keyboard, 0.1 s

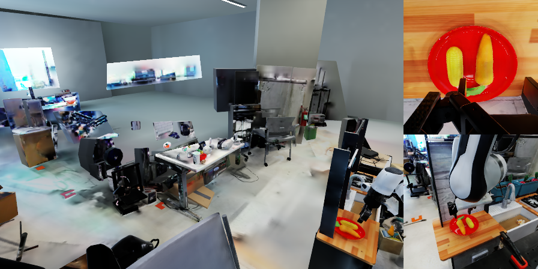R 909 857 991, -16 98 14, -66 0 -75, 71. Camera 992, 0 33 94, 100 0 0

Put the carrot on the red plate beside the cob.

> d1 r3 s1 z16
